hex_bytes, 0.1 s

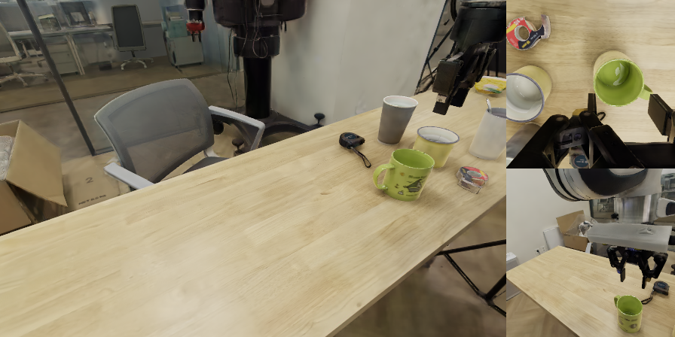R 371 193 464, 2 100 -1, -85 2 -53, 51. Camera 415, -2 58 82, 100 4 0

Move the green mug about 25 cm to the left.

7E37D288E8007F17E570E
